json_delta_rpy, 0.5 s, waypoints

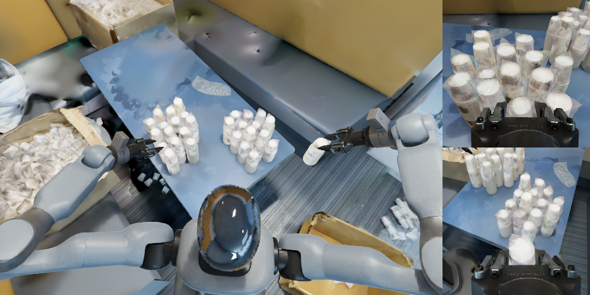R 393 -323 341, 24 55 -80, 91 -41 0, 40. L 428 316 171, 59 -44 -67, -61 -80 0, 47. Camera -92 12 1170, 47 3 -88, 8 -100 1

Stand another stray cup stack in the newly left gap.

{"right": {"position": {"x": -0.3, "y": 0.2, "z": 0.1}, "rotation": {"roll": 0.0, "pitch": 0.0, "yaw": -0.1}, "grip": 0.24}, "left": {"position": {"x": 9.8, "y": -10.1, "z": -34.3}, "rotation": {"roll": -0.1, "pitch": 0.1, "yaw": -0.2}}}
